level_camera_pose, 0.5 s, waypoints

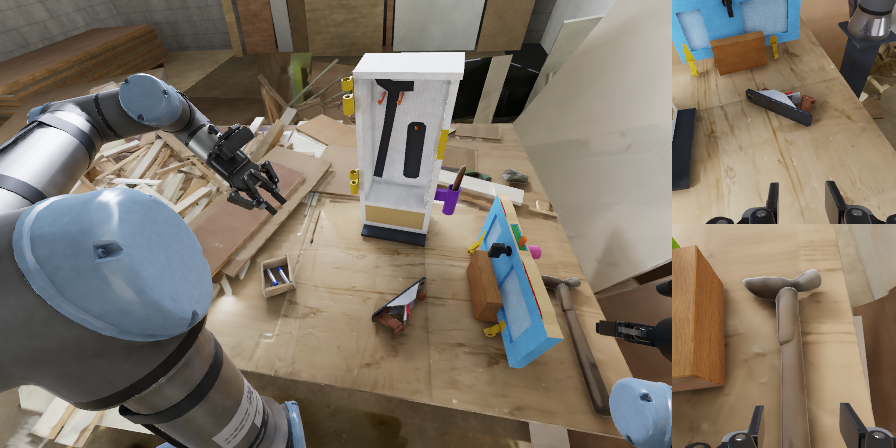R 506 615 211, 2 89 46, 97 10 -24, 55. L -185 432 463, 63 70 -33, -46 0 -89, 35. Camera 734, -8 74 67, 99 10 0
R627654303502589546597510476055 L454608366563570467454500411035

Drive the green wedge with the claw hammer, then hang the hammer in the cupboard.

R627673313502589546597510476054
